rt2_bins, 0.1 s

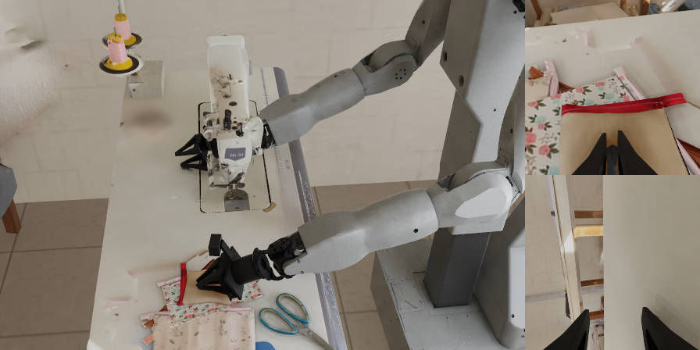R 820 -90 33, 96 1 -27, -27 -1 -96, 41. L 784 368 32, 87 -17 -47, -20 -98 -2, 9. Base. Camera 760 1349 1129, -9 -77 -63, -99 11 0

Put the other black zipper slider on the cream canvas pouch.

0 128 128 125 127 130 129 135 129 127 127 127 127 128 255 128 128 128
